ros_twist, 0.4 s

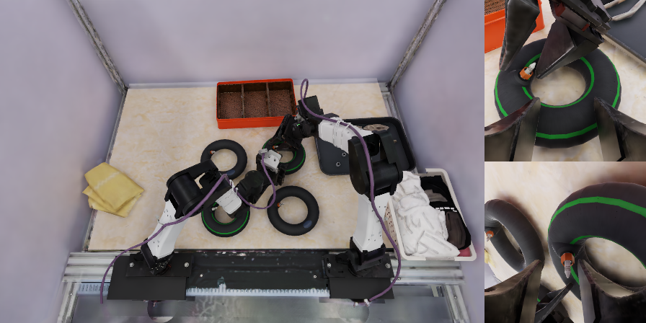R 415 -73 68, 32 57 -76, -23 -73 -64, 38. L 343 -80 62, 83 -56 -8, -56 -83 1, 56. Camera -160 10 979, 48 4 -88, 1 -100 -4

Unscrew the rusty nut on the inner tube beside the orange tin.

right_twist: {linear: {x: 0.003, y: 0.000, z: 0.005}, angular: {x: -0.03, y: -0.03, z: 0.00}}
right_gripper: {position: 0.038}
left_twist: {linear: {x: 0.001, y: 0.000, z: 0.000}, angular: {x: 0.00, y: 0.00, z: 0.00}}
left_gripper: {position: 0.056}
